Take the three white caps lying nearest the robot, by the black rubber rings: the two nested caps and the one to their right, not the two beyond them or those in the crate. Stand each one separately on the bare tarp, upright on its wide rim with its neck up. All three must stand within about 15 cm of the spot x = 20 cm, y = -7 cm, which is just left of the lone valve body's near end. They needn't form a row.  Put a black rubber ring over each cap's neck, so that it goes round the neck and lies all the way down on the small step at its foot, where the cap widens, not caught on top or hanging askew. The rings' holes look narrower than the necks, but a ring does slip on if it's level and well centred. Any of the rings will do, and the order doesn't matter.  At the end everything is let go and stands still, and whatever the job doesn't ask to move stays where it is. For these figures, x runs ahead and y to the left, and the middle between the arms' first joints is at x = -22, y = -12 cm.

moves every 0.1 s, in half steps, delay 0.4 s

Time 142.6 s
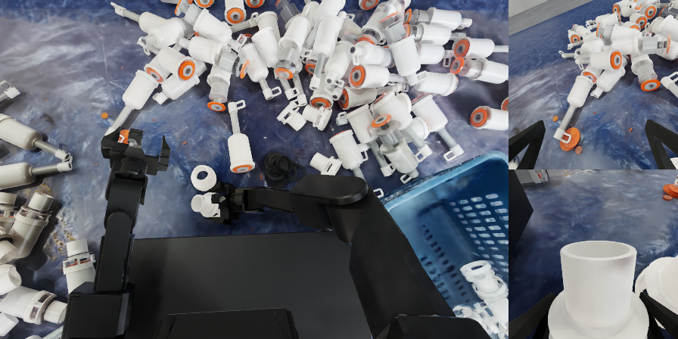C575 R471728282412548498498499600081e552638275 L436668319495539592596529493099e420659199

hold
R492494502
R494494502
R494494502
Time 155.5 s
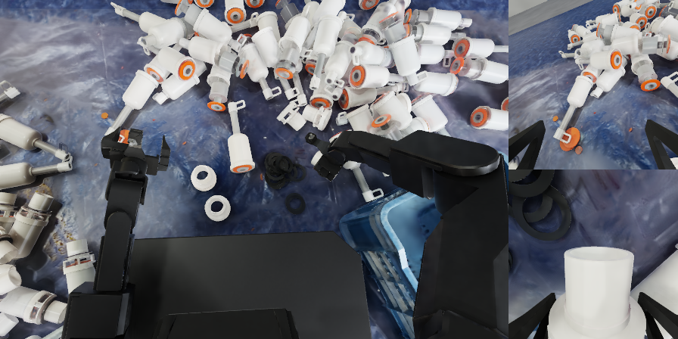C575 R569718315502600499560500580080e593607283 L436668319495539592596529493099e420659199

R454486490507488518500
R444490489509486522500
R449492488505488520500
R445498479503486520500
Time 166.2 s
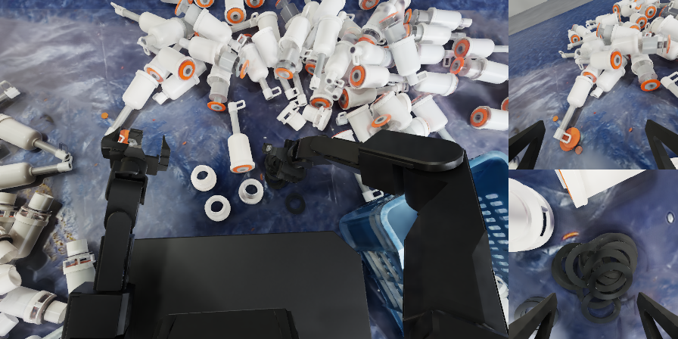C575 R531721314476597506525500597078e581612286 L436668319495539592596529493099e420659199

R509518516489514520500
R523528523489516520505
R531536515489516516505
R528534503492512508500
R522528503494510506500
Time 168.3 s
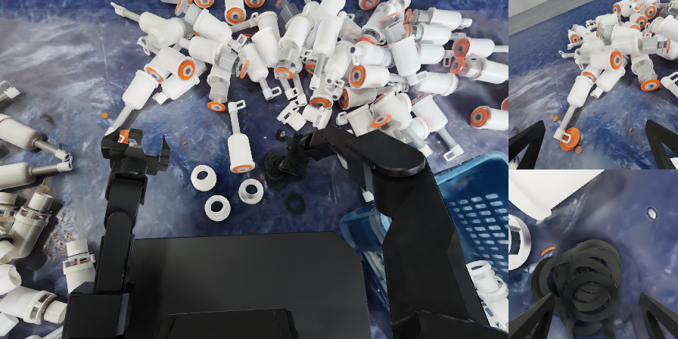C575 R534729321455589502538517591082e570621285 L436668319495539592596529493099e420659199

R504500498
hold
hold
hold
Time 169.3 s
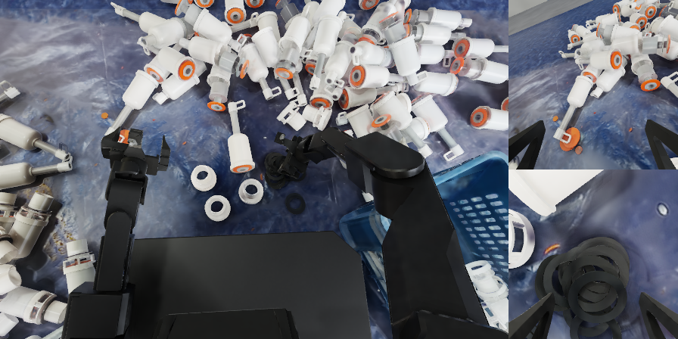C575 R534730319455589499536519591082e570622285 L436668319495539592596529493099e420659199

R496516498
R496514498
R498510500
R498510502
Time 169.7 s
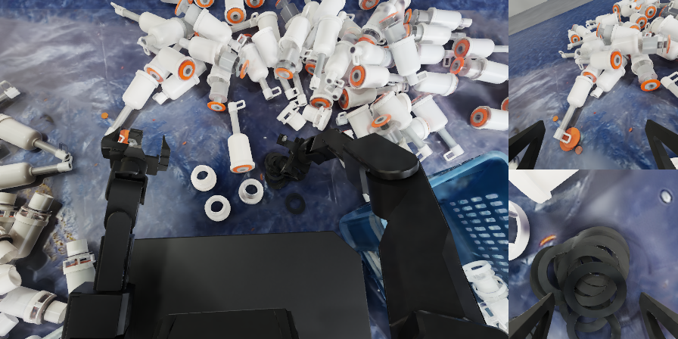C575 R536732319456590500537518591082e568623284 L436668319495539592596529493099e420659199

R496508502
R494506500
R496502498
R496502500
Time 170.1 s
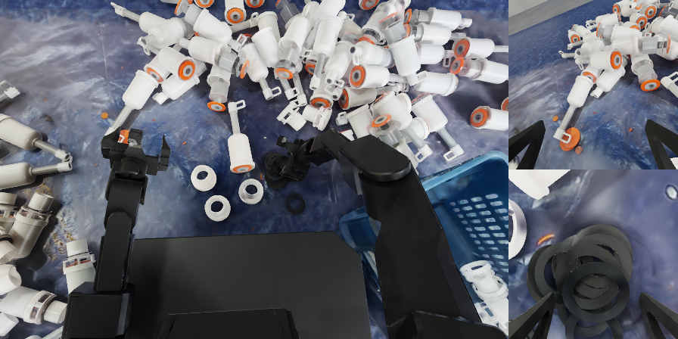C575 R536734319456590500537518591082e565625284 L436668319495539592596529493099e420659199

R496502498
R496502500
R496502500
R496502500
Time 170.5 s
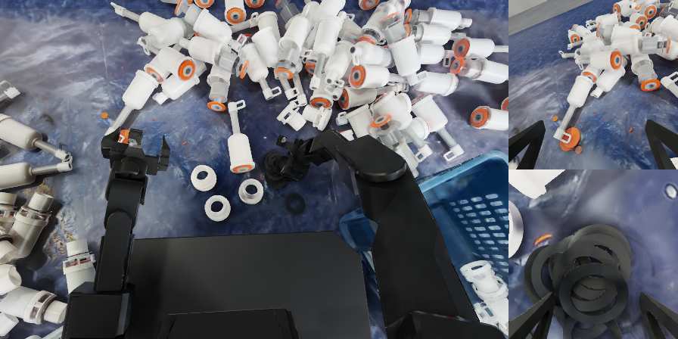C575 R536735319456590500537518591082e564625284 L436668319495539592596529493099e420659199

R496500500
hold
hold
hold
R494490502502500500500
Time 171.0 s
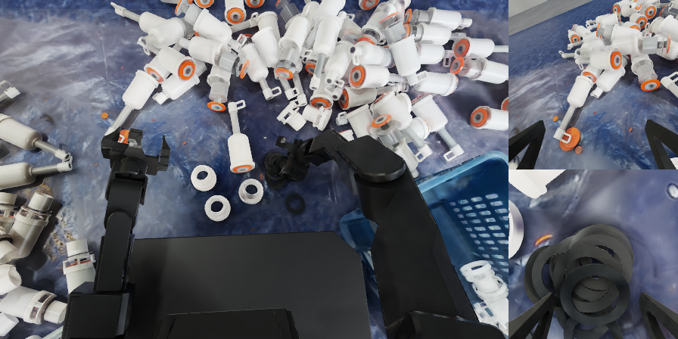C575 R536735319456590500537518591082e564625284 L436668319495539592596529493099e420659199

R492478502504500502500
R488482497502500508500
R512492511
R517496519
R517500515
R506500510
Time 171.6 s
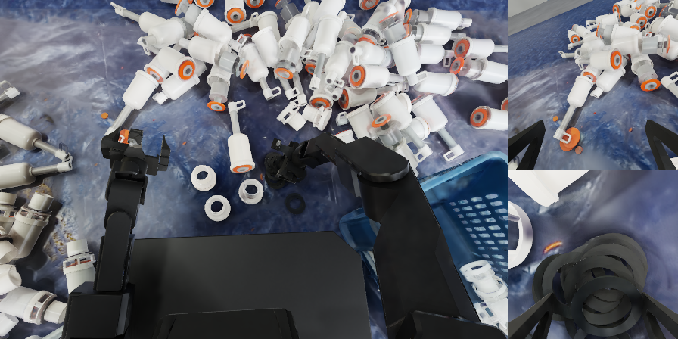C575 R532734316455589499535519592082e566625284 L436668319495539592596529493099e420659199

R504500508
R502502506
hold
hold
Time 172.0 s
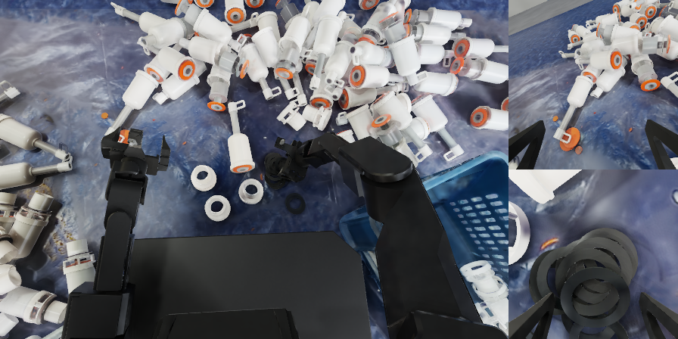C575 R535734318455589501537518591082e566625284 L436668319495539592596529493099e420659199

hold
hold
R502500500500500498495
R502500500500500498495
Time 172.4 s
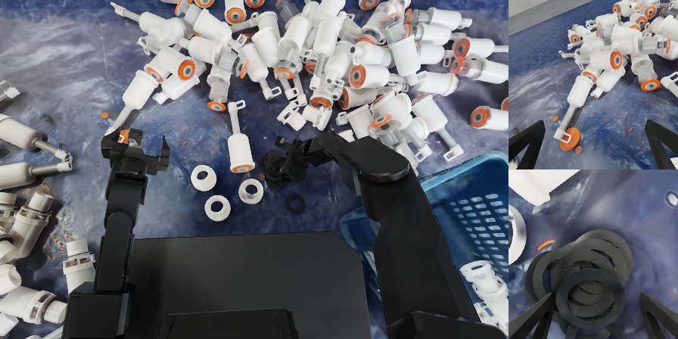C575 R534734319455589502537517591082e565625284 L436668319495539592596529493099e420659199

R500498498500500500495
R500498500500500502495
R500498498500500500495
R508500502500500498495
R502498500500500502495
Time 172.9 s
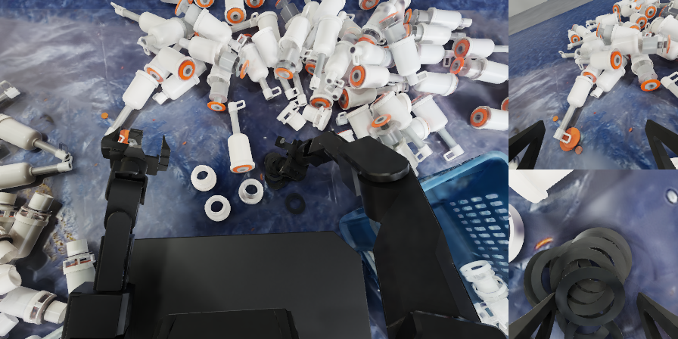C575 R535735319456590502537517591077e565625284 L436668319495539592596529493099e420659199

R506500504500500500495
R508500504500500498495
R508500504502502498495
R498498500500500500495
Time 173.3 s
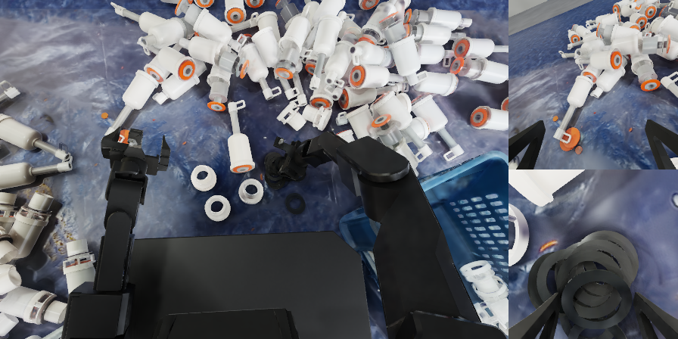C575 R533734318454589501536518592068e565625284 L436668319495539592596529493099e420659199

R494498498500498502495
R494498500500500500495
R500498502500500500495
R496494500500500502508
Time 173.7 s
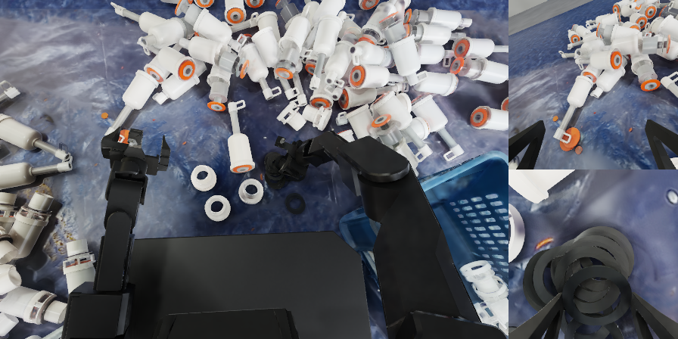C575 R535735319456590502537517591063e565625284 L436668319495539592596529493099e420659199

R500492500
R500480500
R502466500
R502436506
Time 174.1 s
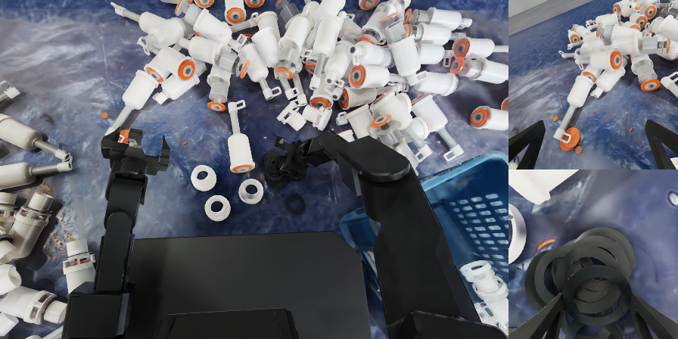C575 R534734318455589501536517592063e567624284 L436668319495539592596529493099e420659199

R501414512
R496436508
R490470504
R492494500
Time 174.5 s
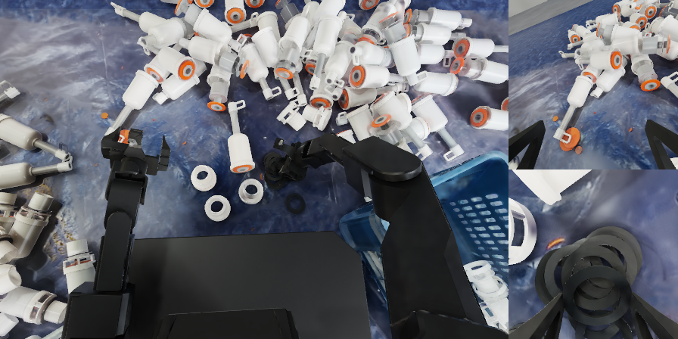C575 R535728317457590501537517591063e574620284 L436668319495539592596529493099e420659199

R494498500
R496498500
hold
hold
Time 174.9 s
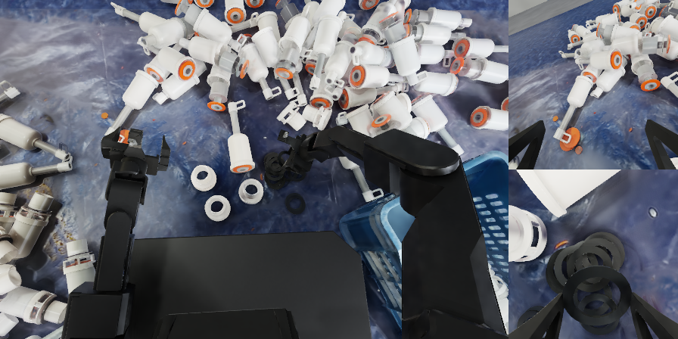C575 R535722319456590502537517592063e581615285 L436668319495539592596529493099e420659199

hold
hold
hold
R474488493502498500500
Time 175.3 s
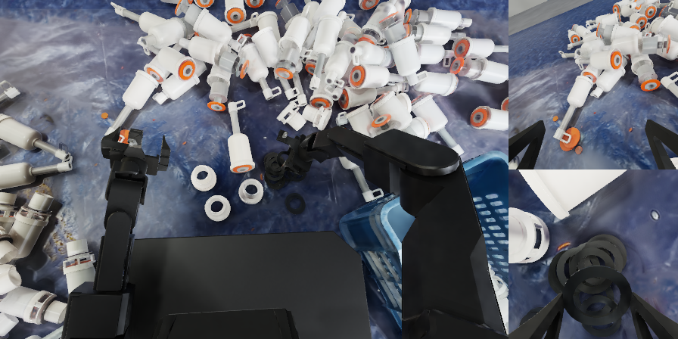C575 R534722318455589502537517591063e581615285 L436668319495539592596529493099e420659199

R449474484506496500500
R425462475508494504500
R451468482504494504500
R455470486506494504500
R452470494510498500500
R435464483508494502500
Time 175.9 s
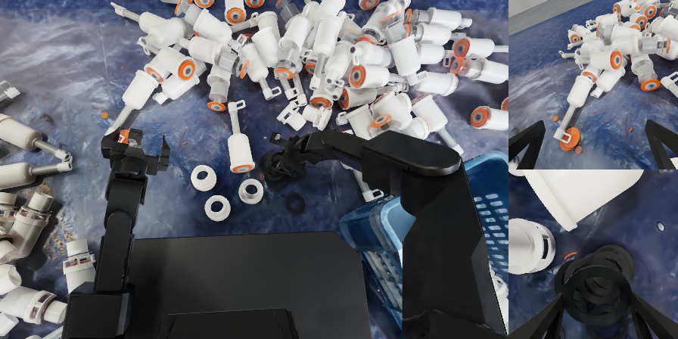C575 R526720315456590504536514592063e582615284 L436668319495539592596529493099e420659199

R451472486506494504500
R446478490508494502500
R440480489510496500500
R415478478508492504500
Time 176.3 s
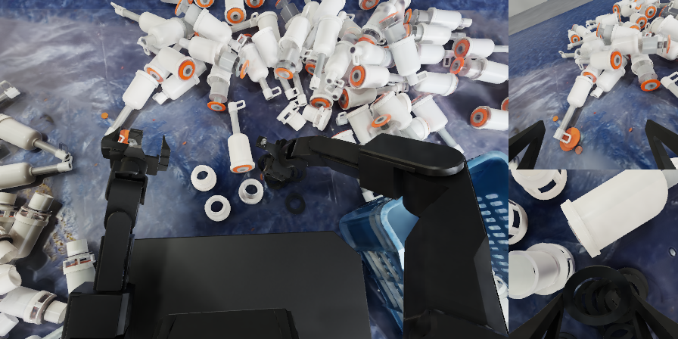C575 R516715312455589506534511593063e582614284 L436668319495539592596529493099e420659199

R425482477506492506500
R429488479506492504500
R433498477506494502500
R415500466506492502500
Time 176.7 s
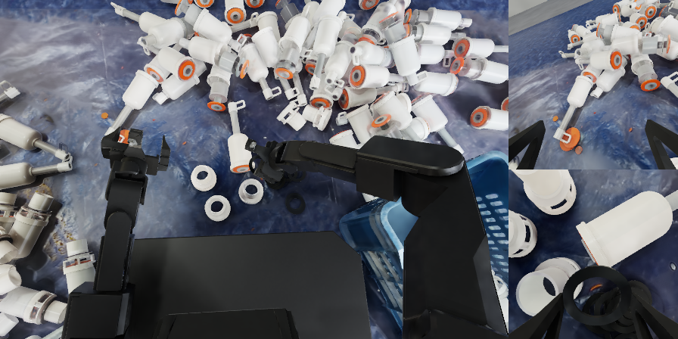C575 R508712310455589511534505594063e581615285 L436668319495539592596529493099e420659199

R429498467504492504500
R435504471504494504500
R447512484506496500500
R439516479504494500500
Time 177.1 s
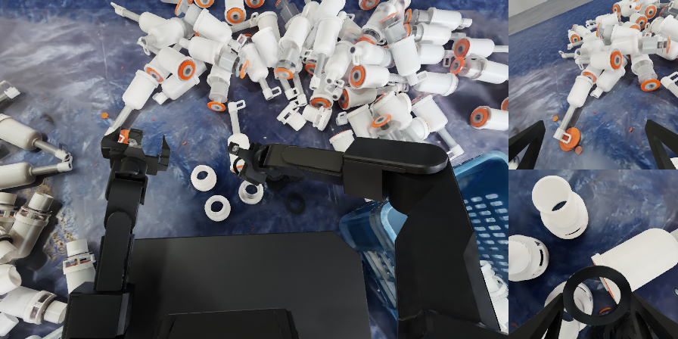C575 R496710308454587515531501595063e575617286 L436668319495539592596529493099e420659199

R447514484
R468518497
R480522503
R482522503502500498500
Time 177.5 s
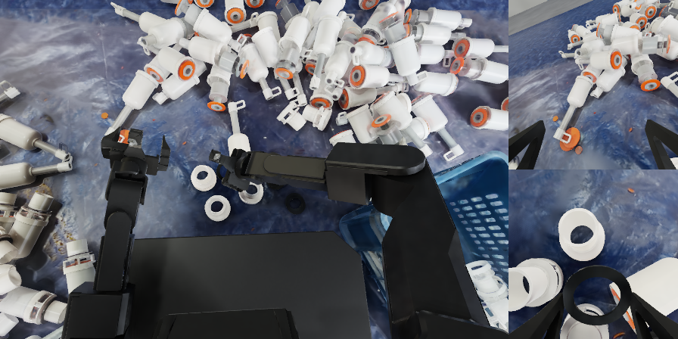C575 R482710304450585515528499596063e567621286 L436668319495539592596529493099e420659199

R482518501
R484516499
R486514501
R486516499
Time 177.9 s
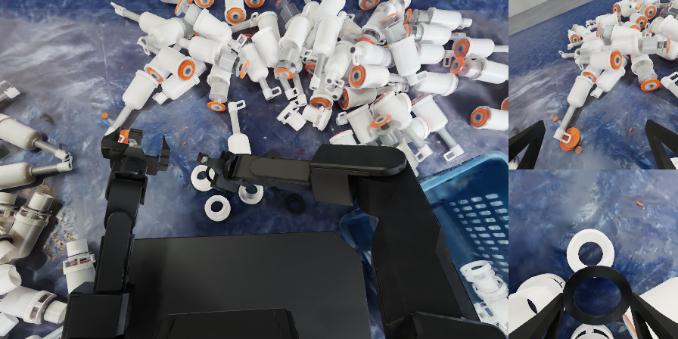C575 R478712304451586516529498596063e562623286 L436668319495539592596529493099e420659199

R482516497
R488514497
R494510498
R500508498
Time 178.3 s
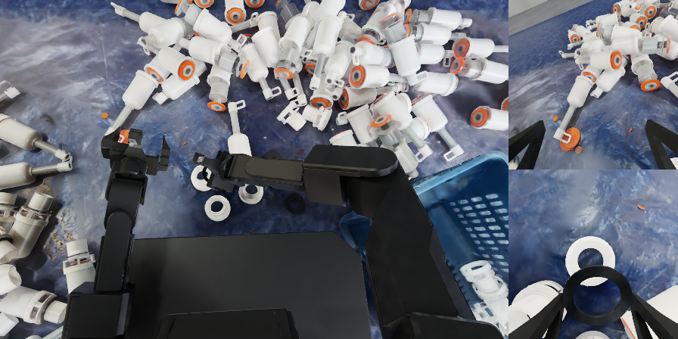C575 R475714305451586516529498596063e559624286 L436668319495539592596529493099e420659199

R498506498
R498506496
R498506496
R498506496
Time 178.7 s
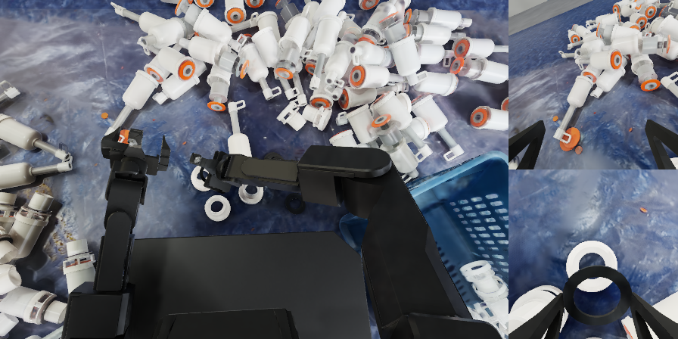C575 R474714305451586516528498596063e557624286 L436668319495539592596529493099e420659199

R500504498
hold
hold
hold
R494498500
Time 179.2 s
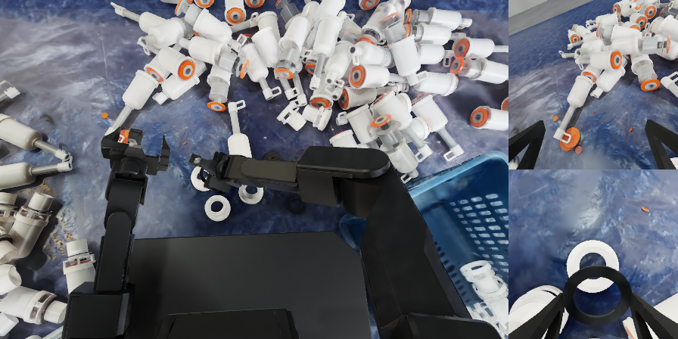C575 R474715304451586516528498596063e556625286 L436668319495539592596529493099e420659199

R488498501502498502500
R488498501
R490498502
R490500502500500502500
R490500502
R490502504
R488504503
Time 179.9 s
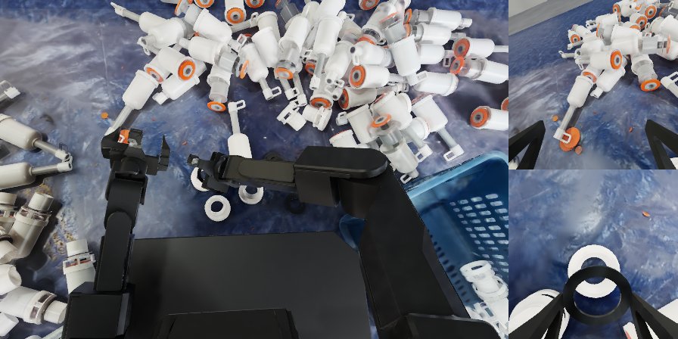C575 R472715304450585516527497596063e555625286 L436668319495539592596529493099e420659199

R488504503
R486504503
R488504503
R490502506
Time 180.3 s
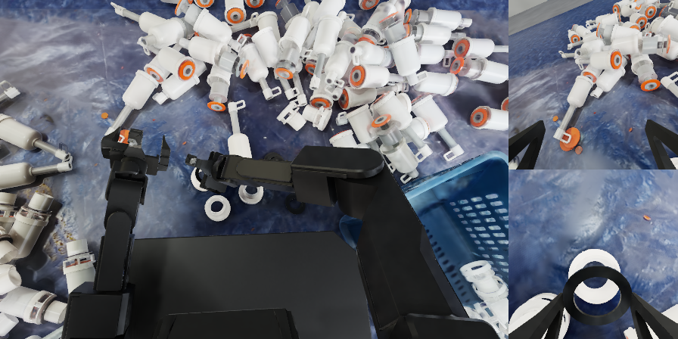C575 R470715305450585517527497596063e553625286 L436668319495539592596529493099e420659199

R488500505498500498500
R486500505
R488498507498502498500
R492498508498502492500
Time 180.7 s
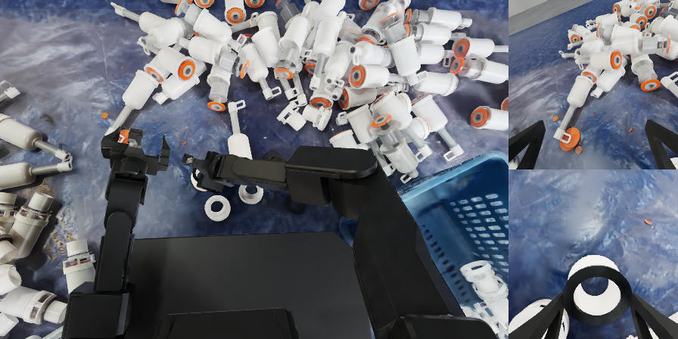C575 R468716305450585516526497596063e550625286 L436668319495539592596529493099e420659199

R494498510497502488500
R488496507497500488500
R487494513499500488500
R491496514499502488500
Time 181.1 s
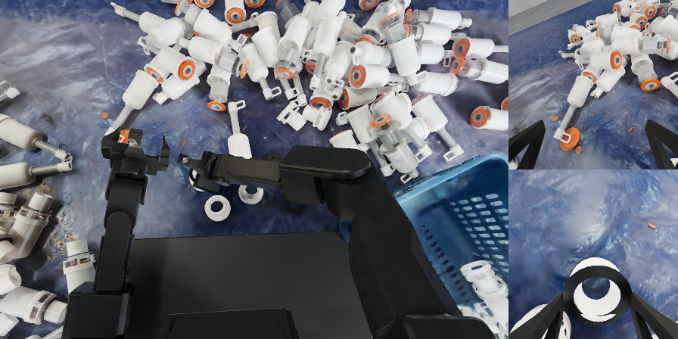C575 R466717305453587515526498597063e547625286 L436668319495539592596529493099e420659199

R493496516497502486500
R493498514498500490500
R491498518500500494500
R495502518
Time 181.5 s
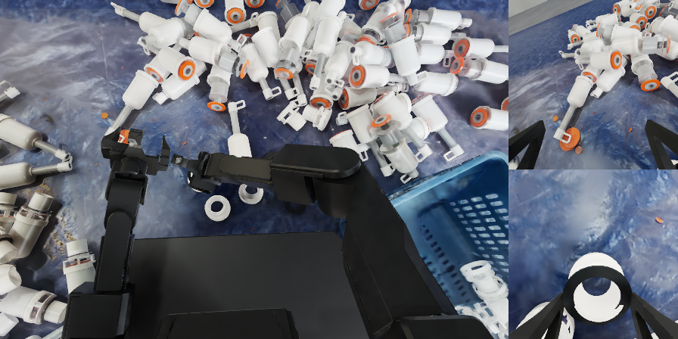C575 R464718305461591512526498597063e542625286 L436668319495539592596529493099e420659199

R495504518
R497508514
R498512510500502496500
R502510508
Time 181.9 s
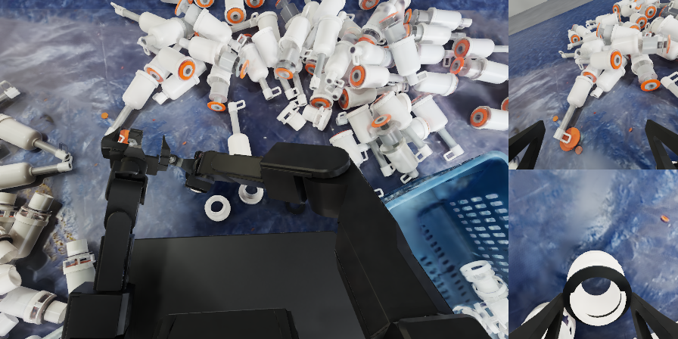C575 R463719305466594510525499597063e537624286 L436668319495539592596529493099e420659199

R500512504500502494500
R502516500498502494500
R500516498496500494500
R502516498496500494500
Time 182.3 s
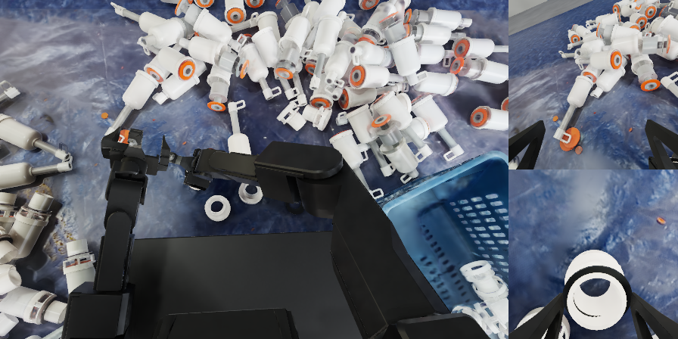C575 R462720307467594511526497597063e534624286 L436668319495539592596529493099e420659199

R504516502498502492500
R504516502498502492500
R502516500496502494500
R502516500496502494500e483510487
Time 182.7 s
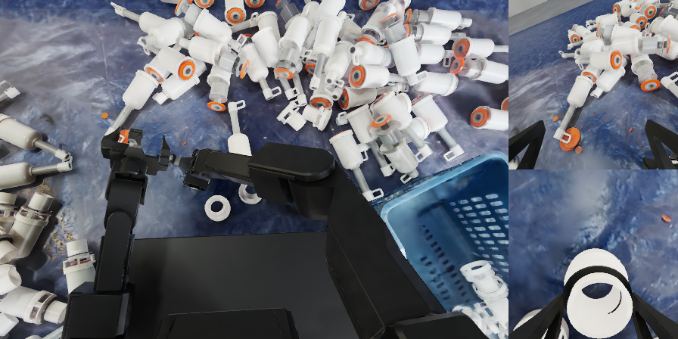C575 R462723307472595510525497597063e530625284 L436668319495539592596529493099e420659199

R506514502498502494500
R502512500498506496500
R500510504498504496500
R496504504
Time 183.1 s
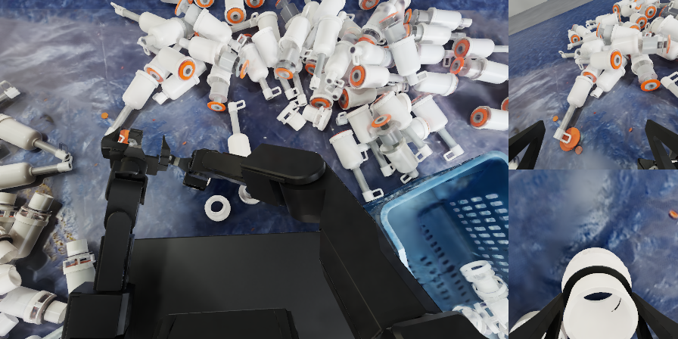C575 R462726307477597509524497597063e526625283 L436668319495539592596529493099e420659199

hold
hold
hold
R502500500498502500521
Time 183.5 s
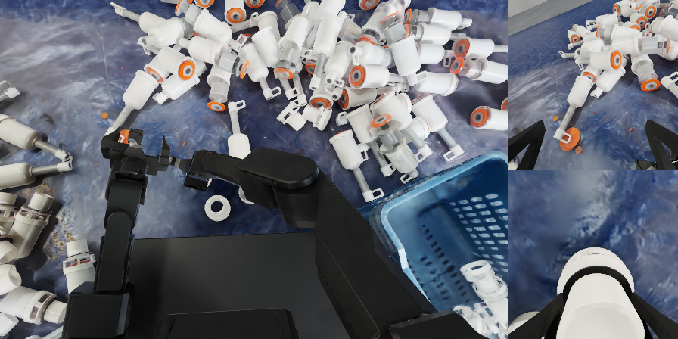C575 R462728307479597509525497597063e524626281 L436668319495539592596529493099e420659199

R500500500498502500521
R500500500500502500514
hold
hold
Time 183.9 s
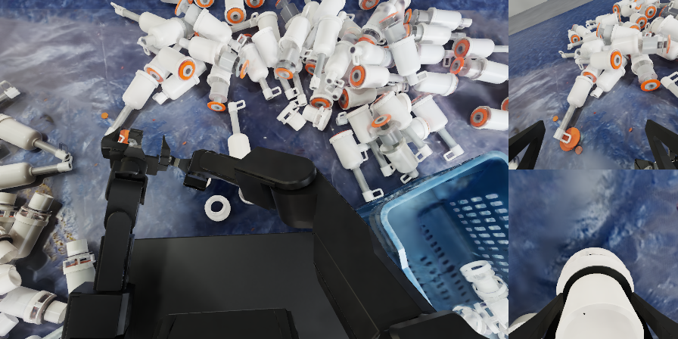C575 R462728307480598508525497597070e523626281 L436668319495539592596529493099e420659199

hold
hold
R498486498
R498472498
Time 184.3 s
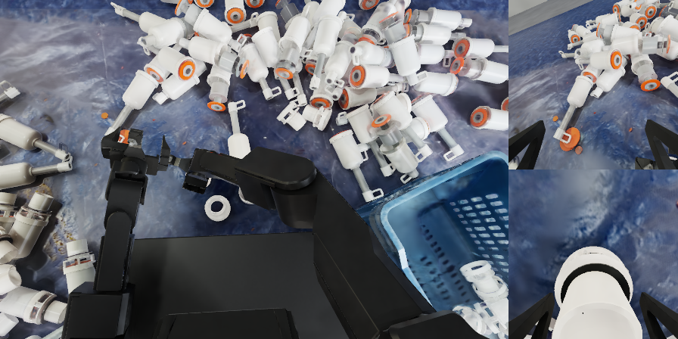C575 R463728307480598509526497596083e524626281 L436668319495539592596529493099e420659199

R498440502
R515416519
R539416532502500504500
R551430524500498510500
R575466519498500508495
R587488522500502506495
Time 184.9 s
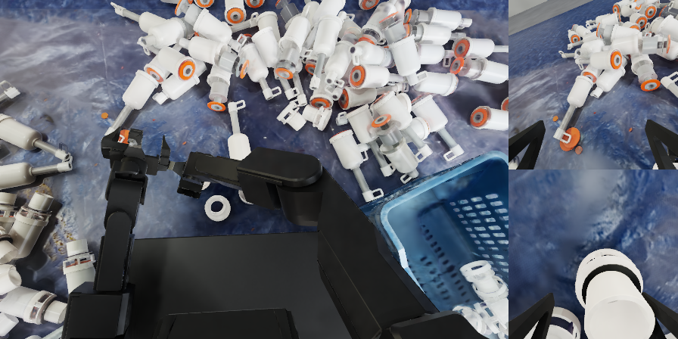C575 R462720304481598507527498596083e530625284 L436668319495539592596529493099e420659199

R587494528500504506495
R559490523
R561492527500502504500
R565492527500500506500
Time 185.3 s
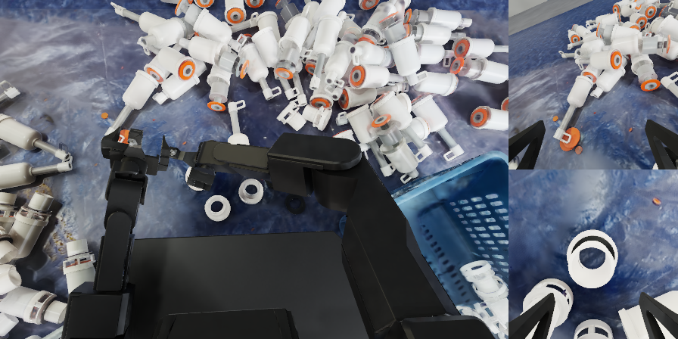C575 R474712307475597505526502596078e546620289 L436668319495539592596529493099e420659199

R591496534500504504500
R579498534502506500500
R571498531502506502495
R565498525500502508495
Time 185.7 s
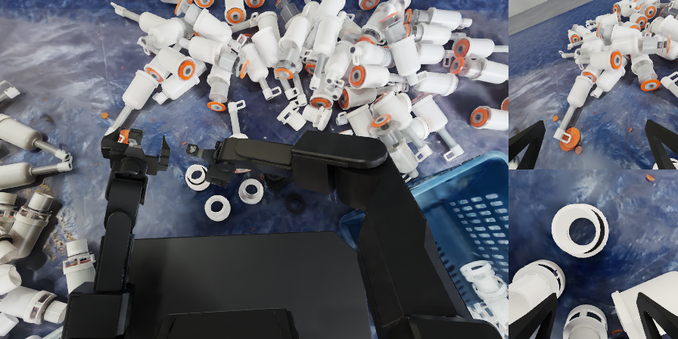C575 R482712308470595502525506597077e556619289 L436668319495539592596529493099e420659199

R585502530500504506500
R581504534502506498500
R578504536502506498500
R575504531500504504500
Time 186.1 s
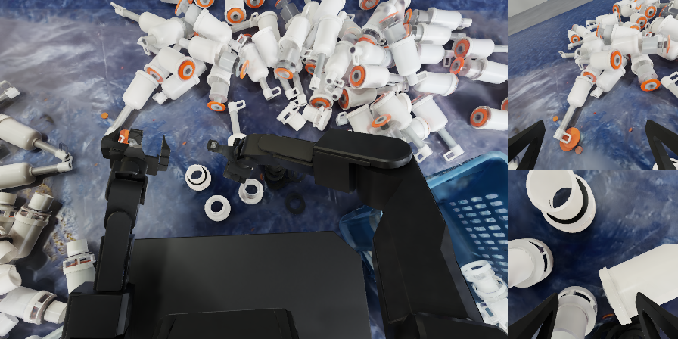C575 R493713310466594500525509596072e565618289 L436668319495539592596529493099e420659199

R598510536500506502500
R592510540502508496500
R586516536502506496500
R577518530502502502500
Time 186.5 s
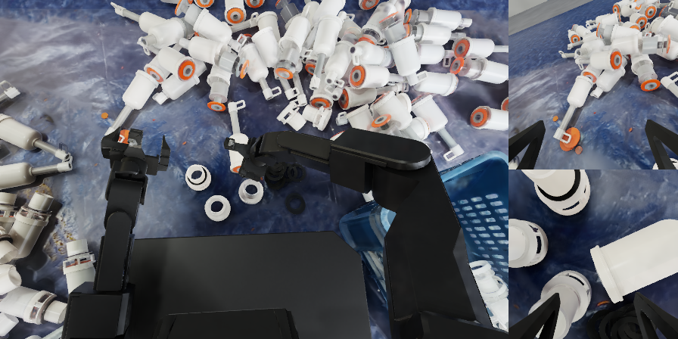C575 R502714311461592498524512596072e572616288 L436668319495539592596529493099e420659199

R593526532502506500500
R589524528500508494500
R573532519500506492500
R550536508
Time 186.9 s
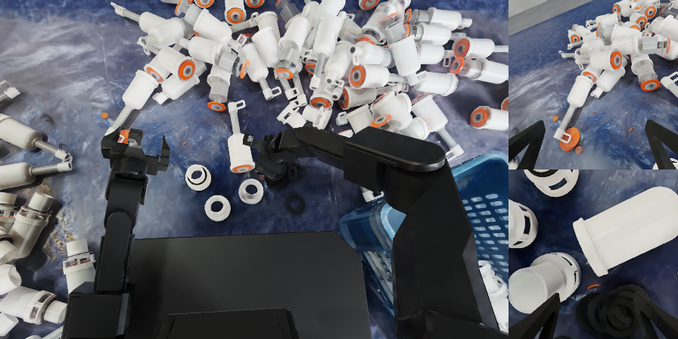C575 R515716316456590498525515596072e576616286 L436668319495539592596529493099e420659199

R546542504500502496500
R532538501
R520530503
R516522505500500498500
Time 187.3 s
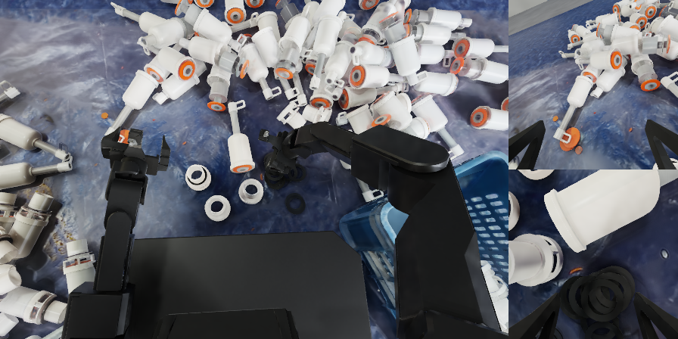C575 R525720319457590500528514595072e576616286 L436668319495539592596529493099e420659199

R516520501
R514522499
R508522496
R506522498
